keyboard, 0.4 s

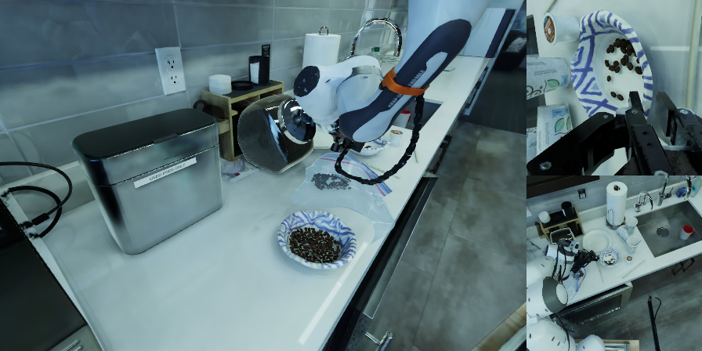R 287 340 727, 57 63 52, -45 77 -45, 20. Camera 402, 1 54 84, 100 -1 0

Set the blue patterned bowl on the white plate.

> d1 f2
